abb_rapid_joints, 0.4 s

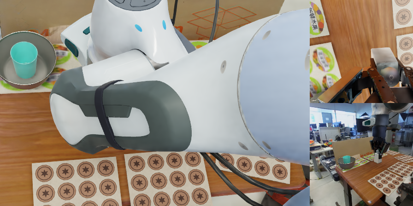R joints -14 19 24 -133 -16 149 -63, 506 109 87, -2 0 -100, -100 7 2, 32. Camera 159 196 861, 43 -20 -88, -8 -98 19
MoveAbsJ [-13.7,19.4,24.5,-132.7,-15.6,148.6,-63.2], vmax, fine, tool0;
g_MoveTo 31.6;

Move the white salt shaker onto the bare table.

MoveAbsJ [-9.9,17.1,26.7,-136.2,-15.6,150.4,-59.0], vmax, fine, tool0;
g_MoveTo 0.0;
